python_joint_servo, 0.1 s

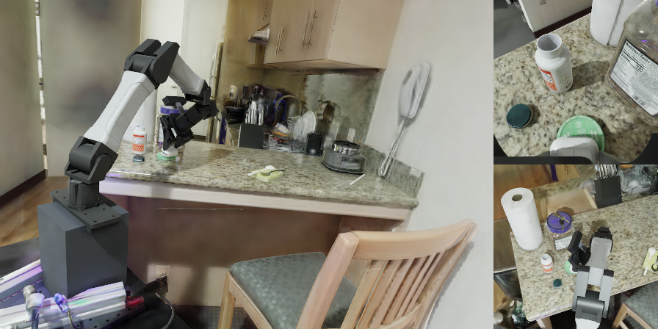R joints 13 128 102 -60 -48 -83, 405 193 51, -12 74 -66, 99 14 -3, 56. Camera -302 -637 351, 79 54 -29, 60 -79 15
arm.servo_j([0.225, 2.230, 1.777, -1.048, -0.841, -1.444])
arm.gripper.move(0.056)

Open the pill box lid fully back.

arm.servo_j([0.190, 2.145, 1.610, -0.788, -0.941, -1.249])
arm.gripper.move(0.053)
